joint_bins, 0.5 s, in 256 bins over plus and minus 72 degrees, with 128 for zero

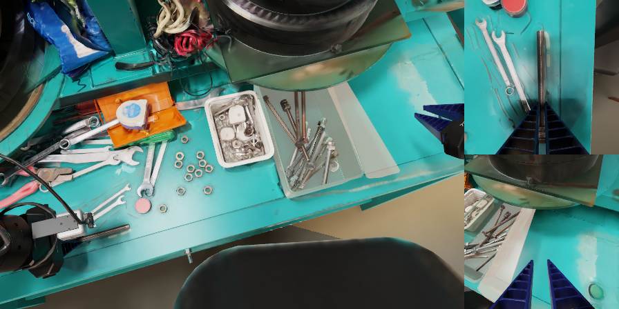R joints 4 -52 -36 -122 -86 80 -115, 371 -340 163, 63 44 -64, 57 -82 0, 21. L joints -27 112 -61 -130 100 30 146, 208 318 15, 8 -33 -94, -98 -21 0, 9. Camera 143 15 752, 28 -2 -96, -8 -100 0

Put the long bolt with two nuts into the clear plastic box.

128 128 128 128 128 128 128 53 125 136 130 124 139 130 133 0
